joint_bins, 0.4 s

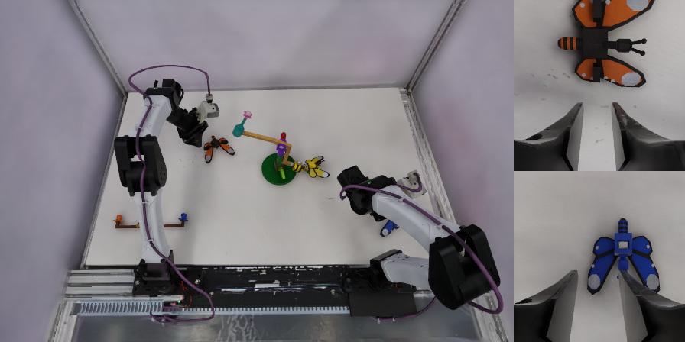R joints 22 71 38 -56 54 97, 209 -345 87, 31 -74 -59, -94 -32 -10, 42. L joints -1 133 117 -66 29 65, 467 246 66, 10 -50 -86, -93 -36 10, 27. Camera -150 17 968, 48 2 -88, -1 -100 -3

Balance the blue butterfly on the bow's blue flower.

125 128 123 130 128 125 128 128 128 128 128 128 128 78
